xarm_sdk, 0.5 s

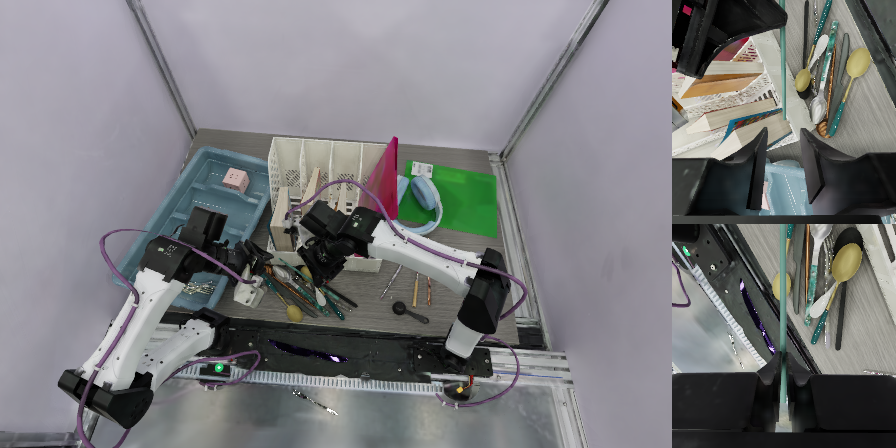R 126 51 185, -4 47 -88, 79 -52 -32, 5. L 143 172 228, 14 -73 -67, -70 41 -59, 33. Camera -185 -2 978, 51 2 -86, 7 -100 2
right.set_servo_cartesian([126.0, 51.2, 185.3, -160.3, -20.5, 49.5])
right.set_gripper_position(52)
left.set_servo_cartesian([142.6, 172.0, 228.1, -138.4, -26.9, -142.2])
left.set_gripper_position(306)

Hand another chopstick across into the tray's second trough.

right.set_servo_cartesian([128.3, 61.3, 202.9, -158.7, -22.0, 51.2])
right.set_gripper_position(0)
left.set_servo_cartesian([148.1, 168.0, 229.9, -137.5, -27.0, -142.8])
left.set_gripper_position(309)
